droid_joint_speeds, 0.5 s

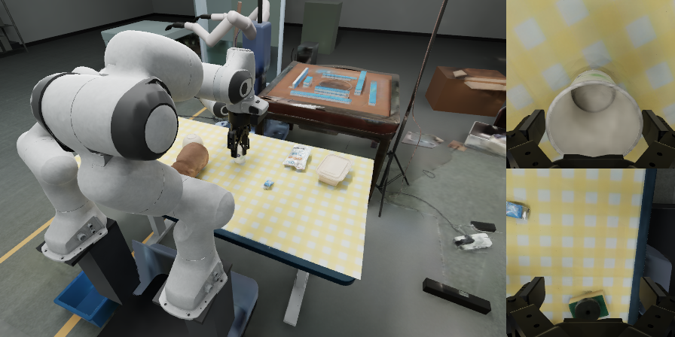R joints 0 -40 -1 -155 0 112 44, 321 -255 292, -5 2 -100, -100 0 5, 85. L joints -19 47 -14 -83 13 126 -52, 615 -112 68, -3 2 -100, -51 -86 0, 85. Camera -395 -589 825, 73 29 -62, 37 -93 0

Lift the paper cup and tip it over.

[0.00, 0.00, 0.00, 0.00, 0.00, 0.00, 0.00, 0.00, -0.01, 0.03, 0.01, 0.00, 0.00, 0.02, 0.00, 0.00]
